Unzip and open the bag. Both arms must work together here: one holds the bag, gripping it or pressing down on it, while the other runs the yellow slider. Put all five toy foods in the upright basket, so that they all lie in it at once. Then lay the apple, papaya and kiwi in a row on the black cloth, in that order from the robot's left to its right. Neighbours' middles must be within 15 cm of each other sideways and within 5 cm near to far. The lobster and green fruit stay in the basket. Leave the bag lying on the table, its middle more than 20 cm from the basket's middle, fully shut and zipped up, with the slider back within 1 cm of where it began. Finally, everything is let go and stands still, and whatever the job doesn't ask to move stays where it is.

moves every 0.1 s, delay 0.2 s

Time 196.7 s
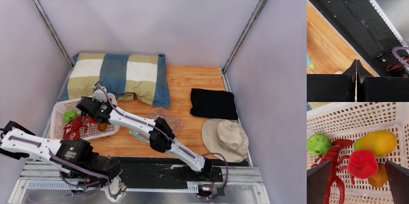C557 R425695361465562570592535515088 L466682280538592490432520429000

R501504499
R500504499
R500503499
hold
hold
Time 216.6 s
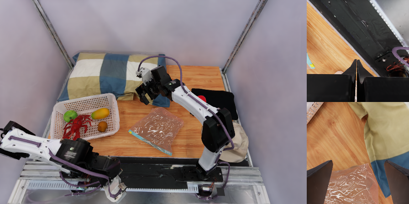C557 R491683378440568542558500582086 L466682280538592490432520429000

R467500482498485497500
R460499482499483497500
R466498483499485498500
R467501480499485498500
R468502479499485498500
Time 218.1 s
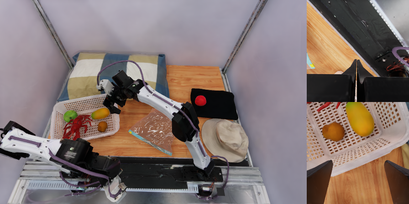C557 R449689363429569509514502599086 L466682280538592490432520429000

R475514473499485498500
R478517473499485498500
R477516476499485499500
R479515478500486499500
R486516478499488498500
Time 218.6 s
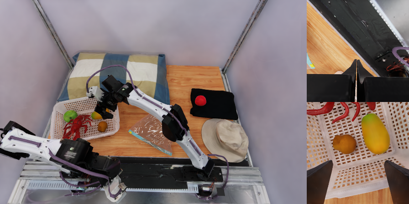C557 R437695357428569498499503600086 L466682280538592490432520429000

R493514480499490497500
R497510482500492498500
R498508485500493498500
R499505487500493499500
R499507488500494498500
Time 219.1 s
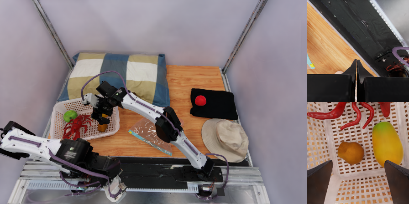C557 R432702353429570491490504599086 L466682280538592490432520429000

R499510487499494498500
R499513487499494498500
R498514486499493498500
R498514487499494498500
R499512488499494498500
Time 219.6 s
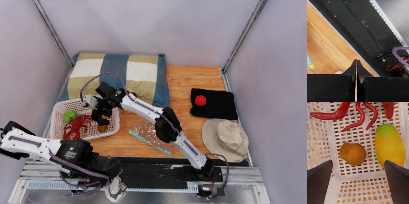C557 R431703351430570489488503599086 L466682280538592490432520429000

R500510489499495498500
R500507490499495498500
R500506491499496498500
R500506491499496498500
R500504491500496499500
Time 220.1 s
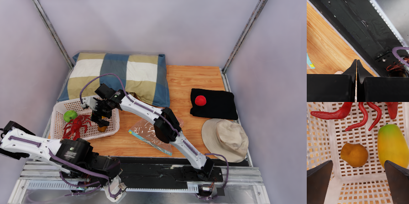C557 R431705350430571488486504599086 L466682280538592490432520429000

R501501492500496499500
R501499493
R502499496
R503498499
R502498501
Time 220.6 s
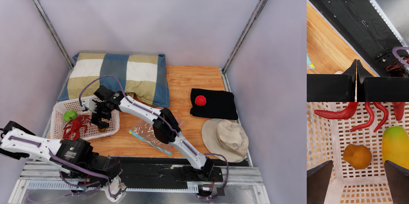C557 R430706348431571485483504598086 L466682280538592490432520429000

R501497502
R500497502
R499496502
R499496502
R499496502
R499497502
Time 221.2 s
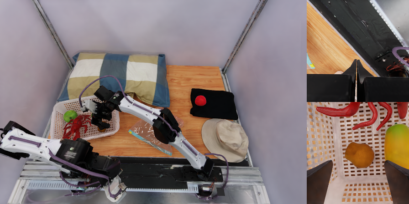C557 R431707347432572484482505598086 L466682280538592490432520429000

R500498502
hold
hold
hold
R500508500498499500495
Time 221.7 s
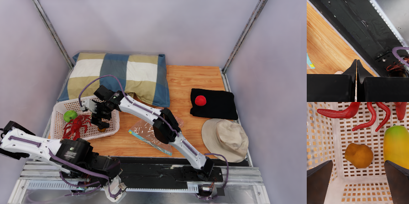C557 R431706348432572485482504598086 L466682280538592490432520429000

R499515500497498500495
R497522499496498499500
R496529499496498499500
R496532501496498498500
R496531501496498499500
R495528501496498500500
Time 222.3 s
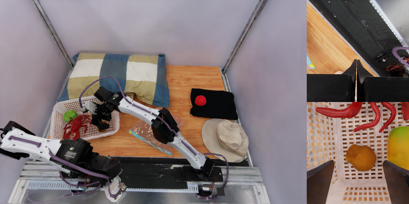C557 R430710347433572481481508598082 L466682280538592490432520429000

R496526501496498501500
R495519502498498502500
R495515503498499502500
R495514503
R496514503
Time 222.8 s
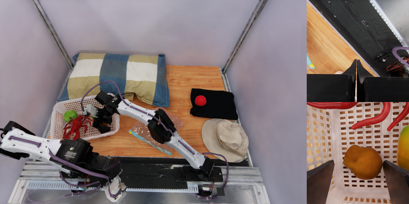C557 R430719345435572476479514597082 L466682280538592490432520429000

R496512504
R497512503499499501500
R498515502
R498518502
R500517501498499500500
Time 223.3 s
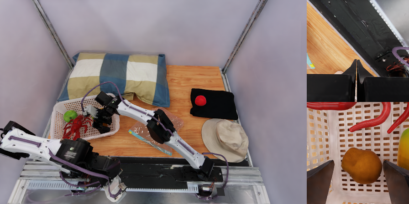C557 R429721346435571475479514597082 L466682280538592490432520429000

R500512502
R499509502
R499508503
R499508503
R499508503
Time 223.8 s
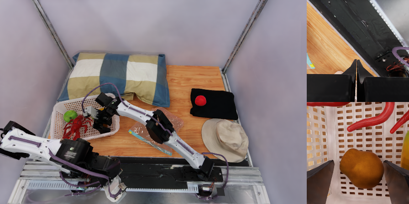C557 R429724345435572473478516596082 L466682280538592490432520429000

R499507503
R500506502
R501506500
R501506499
R502506499
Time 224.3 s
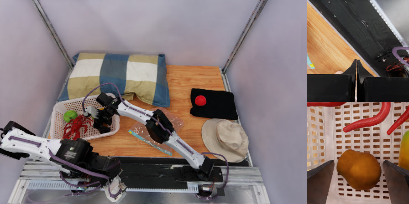C557 R428724346434570473477515596082 L466682280538592490432520429000

R503506498
R503505498
R503505498
R503505498
R503505498
R503505498
R503505498
R504505498
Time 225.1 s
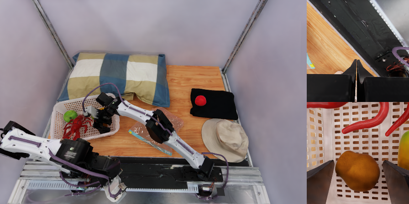C557 R428725346433570473477515596081 L466682280538592490432520429000

R504505499
R504505499499501497460
R504505498499501497460
R504504498499501497460
R504503499499501497460
R504502499499501498460
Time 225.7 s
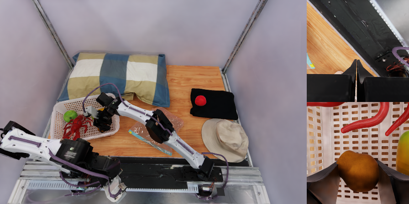C557 R428725347433570473477514596056 L466682280538592490432520429000

R503502499499501498460
R503502499
R503502499
R503502499
R502502500
R502502500
R502502500
R502502499
R502502499
R502502500
R502502500
R502501499
R502501499
R502502499
R502491500501501500490
R502480501503501502490
R505471501503502502490
R506462502504502502490
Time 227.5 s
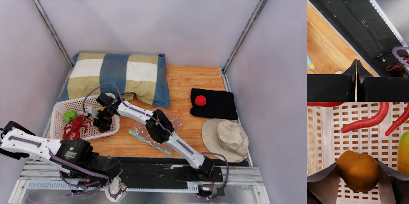C557 R428725347433570474477514596056 L466682280538592490432520429000

R502452503505502504490
R499443503506501507490
R495433505508501510490
R492424507509500513490
R485425509510499516490
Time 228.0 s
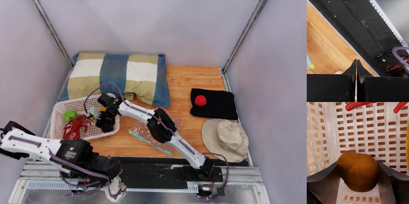C557 R435725345440576476483518597056 L466682280538592490432520429000

R482432509509498517490
R482430508510498517490
R484426508510498517490
R484428507509498517490
R481430508509498518490
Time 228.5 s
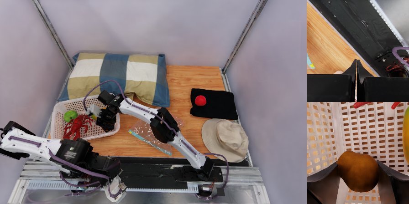C557 R437718345441578478485516598056 L466682280538592490432520429000

R482421509509497518490
R482427509509497518490
R481429510509497518490
R482422510509497519490
R482425510509497518490
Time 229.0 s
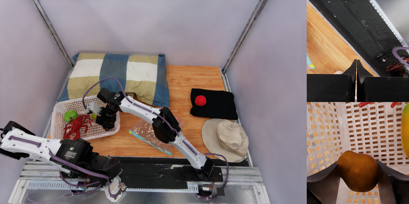C557 R438713345441578479486516598056 L466682280538592490432520429000

R480425511510497519490
R480436511510497519490
R483446509509496517490
R483447509509496517490
R482447509509496517490
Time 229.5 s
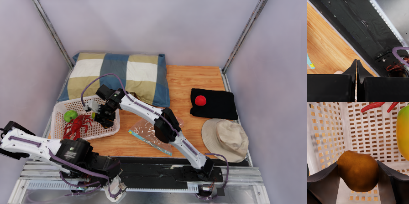C557 R438707345440577479486515598056 L466682280538592490432520429000

R482448509508497517490
R483452508508497516490
R486465505506497513490
R490483502503497508490
R494502500
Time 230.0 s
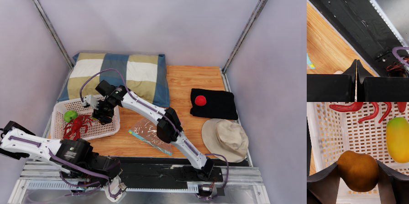C557 R436695347433572483484508598056 L466682280538592490432520429000

R498514500
R501517500498500496490
R501518500498501496490
R501517500498501496490
R502516500498501496490
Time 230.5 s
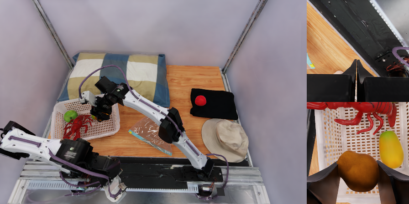C557 R433689347427567484481503598056 L466682280538592490432520429000

R502514500498501496490
R502509499499501497490
R502504499
R502499499
R502498499
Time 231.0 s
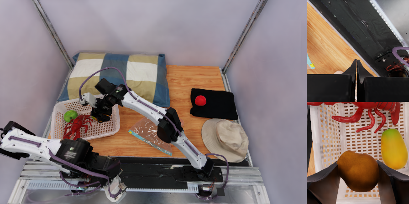C557 R433694347429568483481505598056 L466682280538592490432520429000

R502498499
R502498499
R502498500
R502497500
R501497500
R501497499
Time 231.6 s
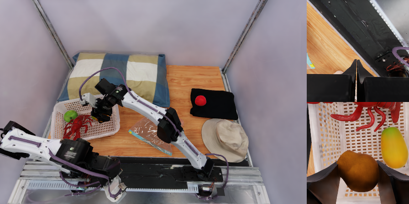C557 R433694348430569483482505598056 L466682280538592490432520429000

R500497499
R500497500
R519485508500508499490
R538473516500517497490
R548470521501520496490
R546462530504521500490
R540467532505520502490
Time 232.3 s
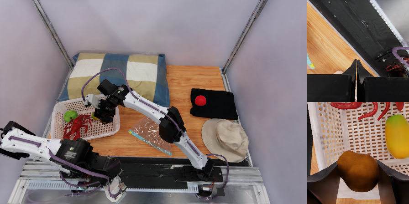C557 R440695347434574486489509599056 L466682280538592490432520429000

R527485523503515501490
R527497520502514499490
R529500520502513499490
R537499522502514498490
R529492521503512500490
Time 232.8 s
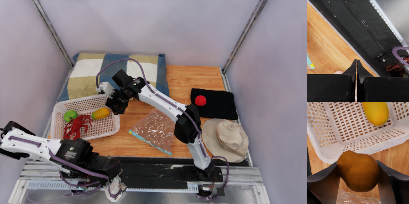C557 R456686356434575502510506599056 L466682280538592490432520429000

R529487524505512502490
R530490522505513502490
R537496521503514500490
R529496518503512500490
R529495522504512501490
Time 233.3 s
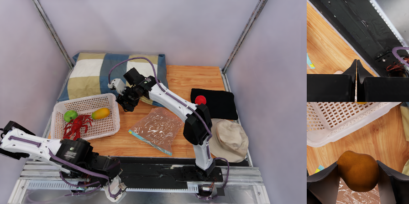C557 R470685361438578512524505597056 L466682280538592490432520429000

R531496521504513500490
R538498521503514500490
R530497518503512500490
R532496520504513501490
R532497519504513501490
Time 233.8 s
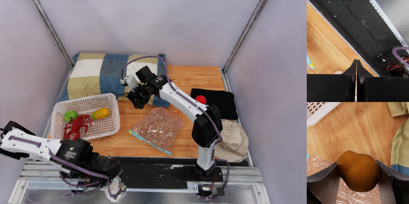C557 R484685366443580522539503592056 L466682280538592490432520429000

R538500519504514500490
R530499517504512500490
R532498519505513500490
R533498519505513500490
R539501520504515500490
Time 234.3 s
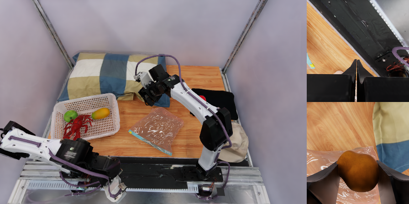C557 R498685371449580532553500585056 L466682280538592490432520429000

R532499518504512500490
R533499519504513500490
R533499517505512500490
R539501518505514500490
R532500516504512500490
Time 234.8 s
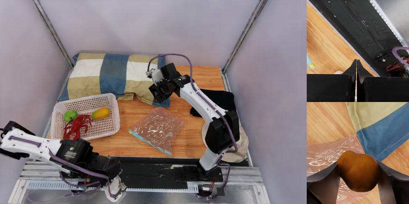C557 R512685376456580541565498576056 L466682280538592490432520429000

R534498518505513500490
R534499518505512500490
R541501517505514500490
R534500515504512500490
R535498516505512499490
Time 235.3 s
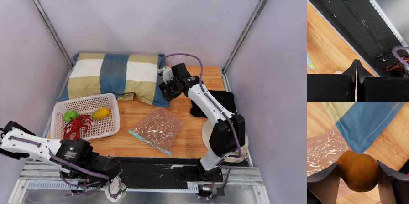C557 R526685379464580548576495565056 L466682280538592490432520429000

R534498517506512499490
R540499517506514499490
R535500515505512499490
R537499516506512499490
R536499516506512499490
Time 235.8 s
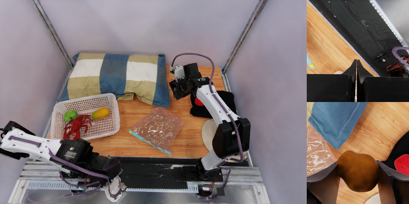C557 R541685383473579555585492552056 L466682280538592490432520429000

R542501517506514499490
R535500515506512499490
R537500516507512499490
R537501515507512499490
R543501517508514499490
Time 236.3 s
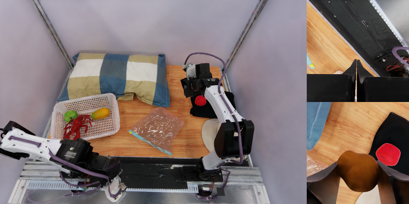C557 R555686386484577561592489538056 L466682280538592490432520429000

R536500515507512499490
R537501515507513498490
R538503515508513498490
R544506516508515498490
R538506514507512498490
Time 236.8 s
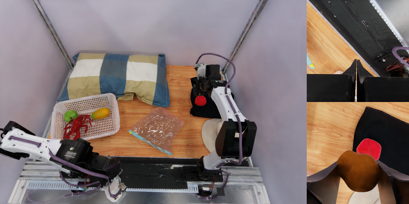C557 R569686389494575566596487524056 L466682280538592490432520429000

R540506515508513498490
R539508516508513498490
R545513515508515498490
R538512514506513498490
R539516514506513498490
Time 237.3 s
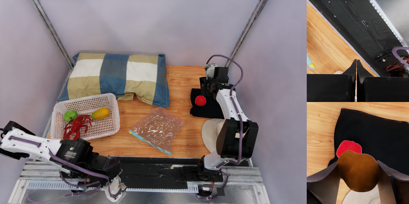C557 R583688391506571571598484508056 L466682280538592490432520429000

R539519515506514498490
R545523514507515498490
R539520512506513498490
R540520512506513498490
R539519512507513499490
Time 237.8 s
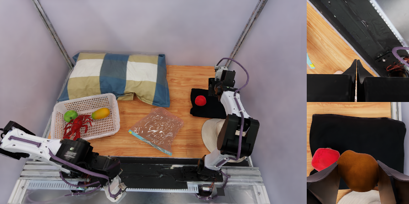C557 R597693393518567572598482491056 L466682280538592490432520429000

R545522513508515499490
R539522510506513499490
R538525509505512500490
R537525509506511501490
R536525509506511502490
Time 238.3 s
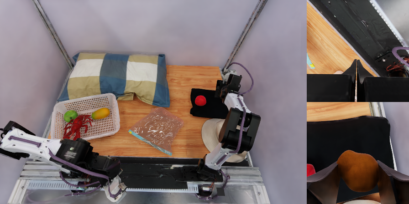C557 R611700394530564571595483476056 L466682280538592490432520429000

R531531506504509503490
R521532505502505504490
R513530505502502503490
R508525505502501503490
R505523505
